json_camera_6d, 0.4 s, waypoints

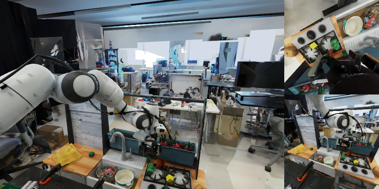R 54 387 868, -1 97 25, -77 -16 61, 82. Camera 840, 0 -97 -26
{"arm": {"position": [0.054, 0.387, 0.868], "rotation": [-0.634, 0.188, -0.750, -0.773, -0.161, 0.613], "gripper": 0.082}}

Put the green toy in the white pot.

{"arm": {"position": [0.056, 0.474, 0.883], "rotation": [-0.615, 0.198, -0.764, -0.789, -0.152, 0.596], "gripper": 0.082}}
